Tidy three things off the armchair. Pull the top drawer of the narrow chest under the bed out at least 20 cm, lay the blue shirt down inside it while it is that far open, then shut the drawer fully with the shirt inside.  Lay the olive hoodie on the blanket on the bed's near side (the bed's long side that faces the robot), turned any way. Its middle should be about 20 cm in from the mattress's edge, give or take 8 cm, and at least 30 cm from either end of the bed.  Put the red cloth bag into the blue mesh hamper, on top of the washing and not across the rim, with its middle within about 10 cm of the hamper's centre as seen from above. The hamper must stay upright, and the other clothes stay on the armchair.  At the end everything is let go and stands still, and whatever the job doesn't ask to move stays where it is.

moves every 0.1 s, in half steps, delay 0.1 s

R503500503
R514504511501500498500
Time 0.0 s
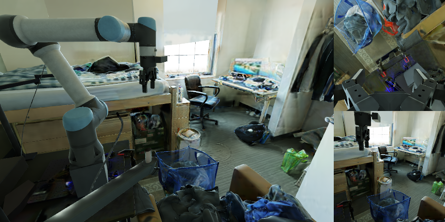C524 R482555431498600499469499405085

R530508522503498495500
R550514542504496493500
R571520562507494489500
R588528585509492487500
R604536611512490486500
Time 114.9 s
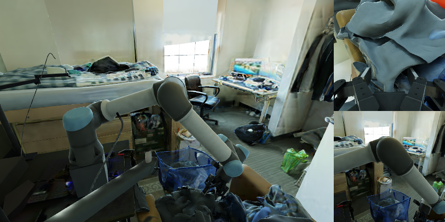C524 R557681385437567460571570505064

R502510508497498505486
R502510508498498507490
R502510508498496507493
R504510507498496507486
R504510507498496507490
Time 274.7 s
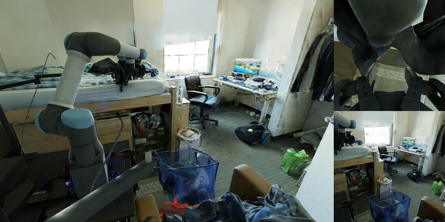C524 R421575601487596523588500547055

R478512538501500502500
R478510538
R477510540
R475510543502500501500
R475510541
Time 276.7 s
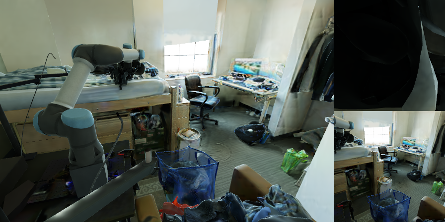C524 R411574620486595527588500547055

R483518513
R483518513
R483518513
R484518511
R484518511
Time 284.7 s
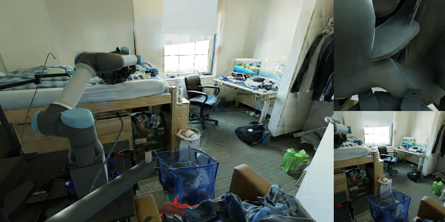C524 R398576637477588542588501547055

R536492458
R530490468
R531490470
R529490472
R529490472
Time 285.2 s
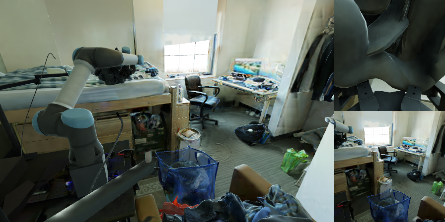C524 R401576632477588542588501548055

R527492473
R527492473
R526492476
R523492479
R522490481
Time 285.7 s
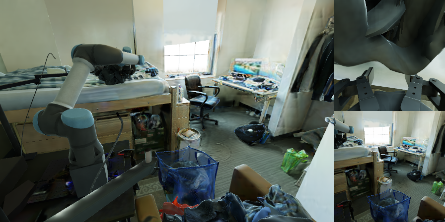C524 R404576628477588542588501548055

R520490484
R520490484
R521492485
R519492486
R519492486
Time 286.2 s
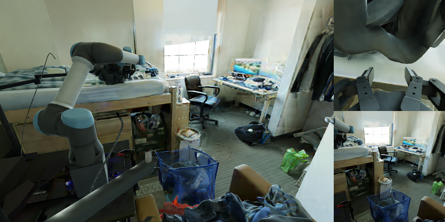C524 R405576625477588542588501548055

R517492489
R516492489
R516492491
R516492491
R514492492
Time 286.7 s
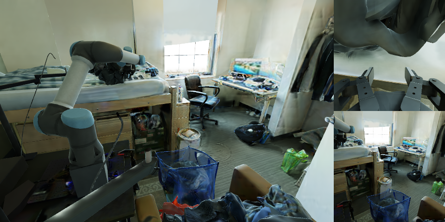C524 R407576624477588542588501548055

R514492492
R514492492
R514492492
R514492492
R514492492
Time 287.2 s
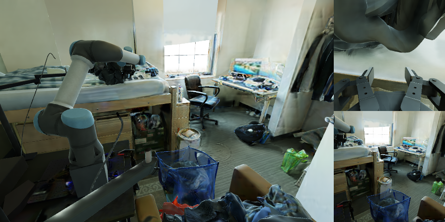C524 R407576623477588542588501548055

R514492492
R514492492
R515492494
R513492494
R512492497
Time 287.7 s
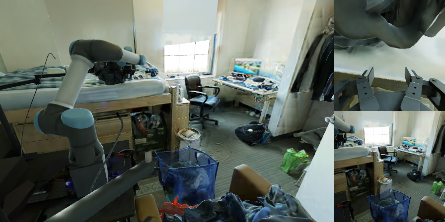C524 R408576622477588542588501548055

R512492497
R510492497
R508494500
R504496499
hold
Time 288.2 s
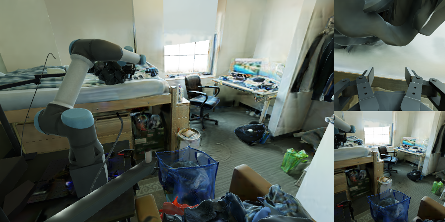C524 R409575621477588542588500547055

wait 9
R498470501502500501500
R498386494506496505500
R493272477513494509500
R496284478512494507500
R490200451517492509500
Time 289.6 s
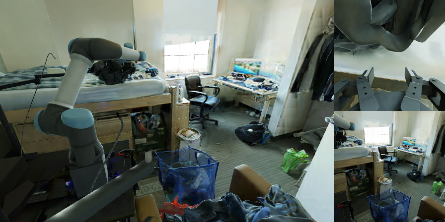C524 R409568621476587543588501548055

R491264457512494507500
R483210430515492510500
R487278441512494507500
R481256422515494508500
R482288424512494507500
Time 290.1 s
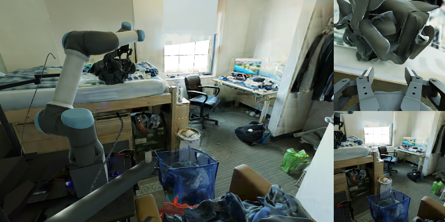C524 R407526614470582549586501551055

R486340439510496505500
R491392457507498502500
R496438474
R502466485
R504482493
